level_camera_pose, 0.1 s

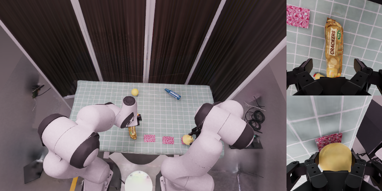R 369 1182 336, -68 71 -21, -3 -32 -95, 63. L -61 1115 433, 0 100 0, -98 0 -19, 85. Camera 1222, 2 86 51, 100 -2 0
R592796334432571479497468405063 L485779358500600500402500481085

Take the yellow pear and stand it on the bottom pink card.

R593796334432571479497468405041 L485778359500600500402500481085
